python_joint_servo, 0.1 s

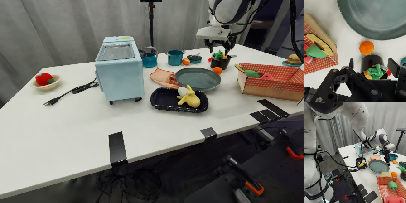R joints -4 20 -10 -116 -33 143 83, 613 -205 152, 10 -42 -90, 94 33 -5, 74. Camera 140 393 375, 72 -31 -62, -42 -91 -3
arm.servo_j([-0.061, 0.347, -0.175, -2.018, -0.580, 2.490, 1.454])
arm.gripper.move(0.074)

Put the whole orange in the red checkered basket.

arm.servo_j([-0.038, 0.424, -0.201, -1.947, -0.631, 2.464, 1.519])
